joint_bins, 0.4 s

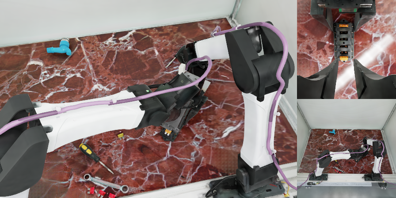R joints 9 118 71 -56 -17 51, 266 -185 10, -26 25 -93, 69 72 0, 53. L joints -68 116 89 -28 -14 -20, 213 -140 93, 42 -43 -80, -69 -72 2, 28. Camera -118 -3 724, 55 -11 -83, -19 -98 0

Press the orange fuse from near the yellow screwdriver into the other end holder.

128 128 128 128 128 128 32 128 128 128 128 129 128 79
